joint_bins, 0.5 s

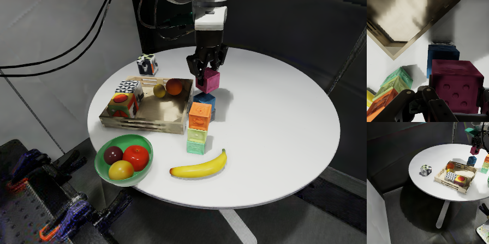R joints 7 39 -22 -95 18 130 83, 667 -140 174, 0 -1 -100, 97 -25 0, 48. Camera 214 -417 498, 55 47 -69, 62 -79 -4

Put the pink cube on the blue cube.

127 138 131 130 132 135 127 22
